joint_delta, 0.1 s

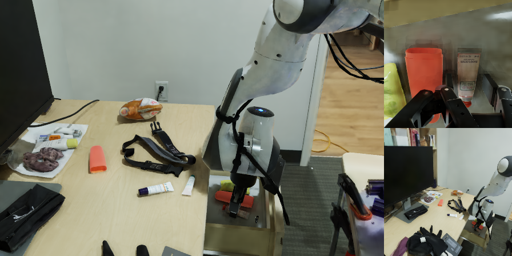R joints -46 73 9 -104 39 186 -76, 384 -354 -193, 13 -2 -99, 13 99 -1, 42. Camera 315 563 631, 18 -84 -51, -98 -21 0

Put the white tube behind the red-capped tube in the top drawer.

R496497502499499493499499
